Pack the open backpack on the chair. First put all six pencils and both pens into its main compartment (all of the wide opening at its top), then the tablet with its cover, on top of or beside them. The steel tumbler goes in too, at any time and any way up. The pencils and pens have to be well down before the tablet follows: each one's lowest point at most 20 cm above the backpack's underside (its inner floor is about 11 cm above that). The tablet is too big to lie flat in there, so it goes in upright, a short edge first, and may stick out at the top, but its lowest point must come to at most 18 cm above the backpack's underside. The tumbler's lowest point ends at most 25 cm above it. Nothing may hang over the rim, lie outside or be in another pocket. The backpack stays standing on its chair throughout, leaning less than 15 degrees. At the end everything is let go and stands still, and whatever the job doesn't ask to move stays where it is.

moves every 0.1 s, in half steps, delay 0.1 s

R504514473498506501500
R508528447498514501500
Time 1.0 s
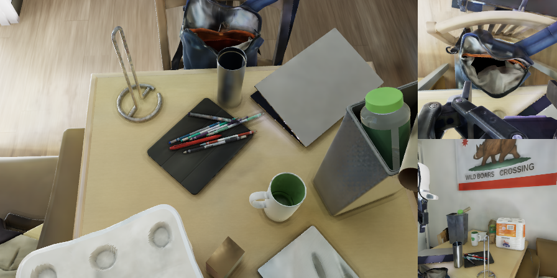C562 R500644486502599511600498501088e514565597

R513538424497520503500
R518546409498522501500
R521546400497524500500
R520542398497526500500
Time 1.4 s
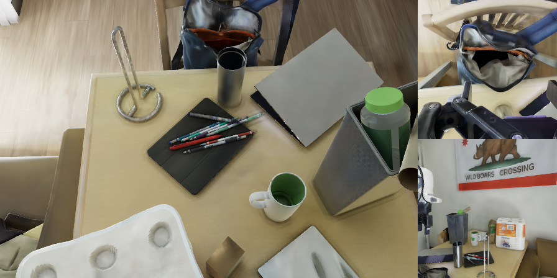C562 R501650478501600509600499494088e514563589

R520540395497526500500
R520538395497526500500
R520538398497526500500
R521540397496526498500
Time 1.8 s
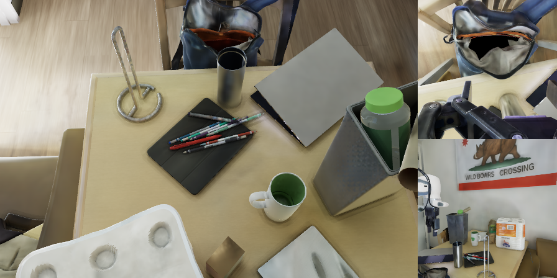C562 R503656465501600508599501483088e513562576

R520540395496526498500
R520540398496526498500
R520540395497526500500
R520542395497528500500
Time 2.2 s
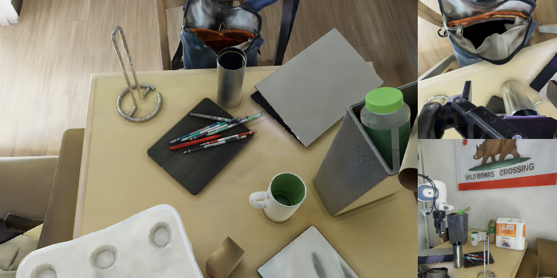C562 R505663453501600506596501472088e513562564

R521540397496526501500
R520542395496526501500
R520542395496526501500
R518542397496526501500
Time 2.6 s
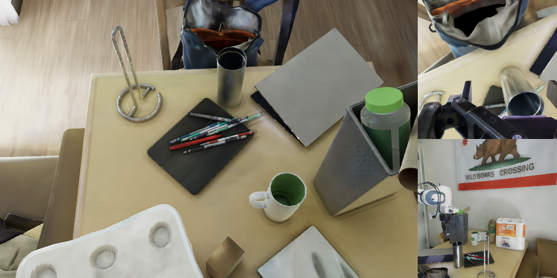C562 R508669440501600504592501461088e512565551

R517544395496526501500
R515542396496524501500
R515538402497522503500
R510530419497518503500
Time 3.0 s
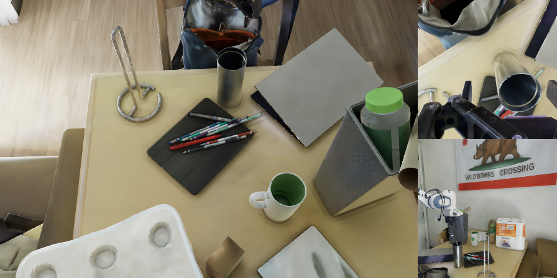C562 R510676428501600502587500450088e512569540

R509532435497514503500
R503532451498510504500
R502530462498508504500
R502526467498506504500
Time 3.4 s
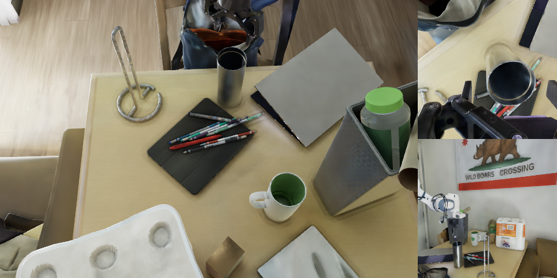C562 R512681420502600502584499445088e512573532

R500522472498506504500
R500518474498506504500
R498516476497506505500
R498516476497504505500
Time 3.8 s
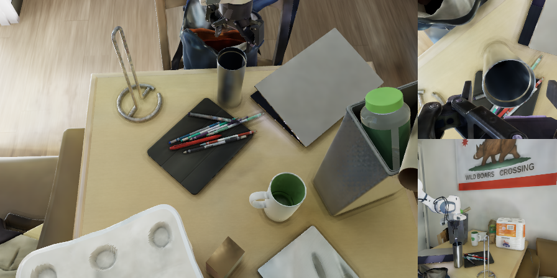C562 R512685418502600502583500444088e512575529

R496516477497504505500
R497512481
R496508483
R496502485
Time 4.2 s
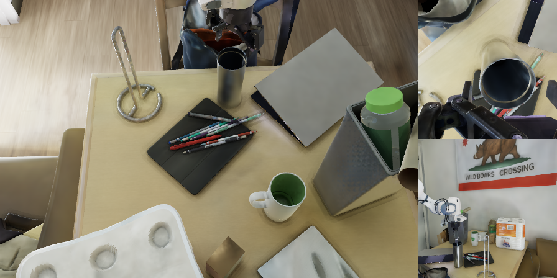C562 R513687417501600501582500443088e512576527

R496500485
R496498485
R495498488
R497500490
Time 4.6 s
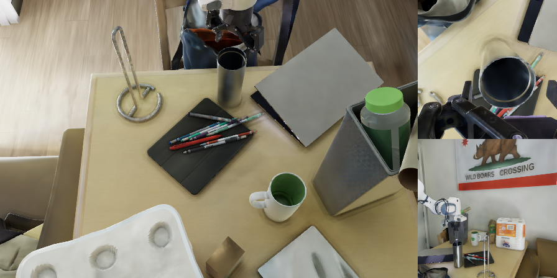C562 R512687416501600501582500442088e512577527

R496500493
R499502496
hold
hold
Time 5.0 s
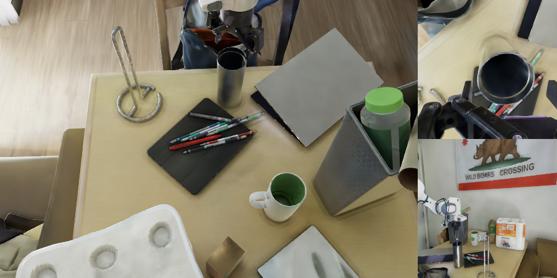C562 R512687415499600500581501442088e512577526

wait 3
R499504498
R497510497
R496520495
R496530495
R497540497
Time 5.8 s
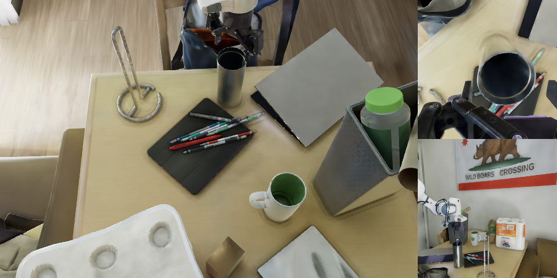C562 R512688415499600500581501442088e512578525

R499542498
R500540500
R498528501
R500524503
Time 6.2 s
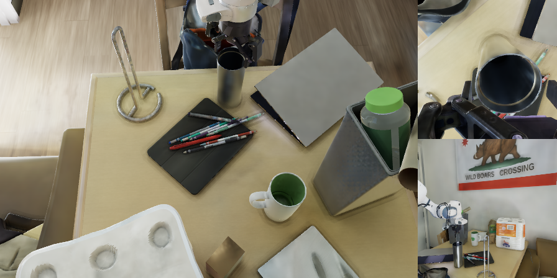C562 R512694414499600500581501442088e512580523

R500518503
R501518504
R499520506
R499522506
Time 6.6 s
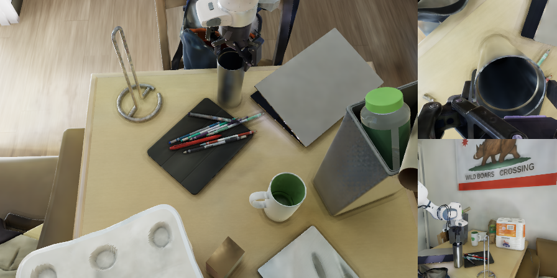C562 R512697413499600500581501442088e512581522

R499522506
R499516508
R499510508
R499504508
